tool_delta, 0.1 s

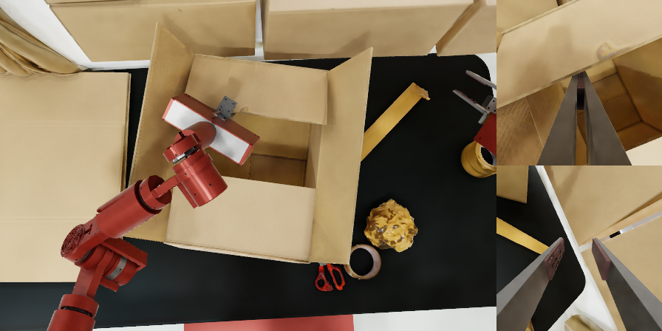R 472 980 378, -46 53 71, 38 -60 70, 39. L -37 947 295, 21 88 43, 86 5 -51, 0. Camera 1221, 0 98 20, 100 0 0

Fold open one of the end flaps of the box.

R500500500500500500501 L511496492501504498500
